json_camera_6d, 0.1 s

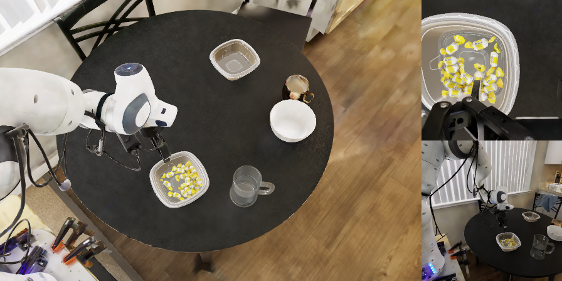R -164 38 1076, 11 63 76, -52 -62 59, 87. Camera 1076, 0 -45 -89
{"arm": {"position": [-0.164, 0.038, 1.076], "rotation": [-0.849, 0.462, -0.257, -0.516, -0.620, 0.591], "gripper": 0.087}}

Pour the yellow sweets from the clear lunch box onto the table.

{"arm": {"position": [-0.152, 0.035, 1.086], "rotation": [-0.859, 0.459, -0.228, -0.493, -0.618, 0.612], "gripper": 0.088}}
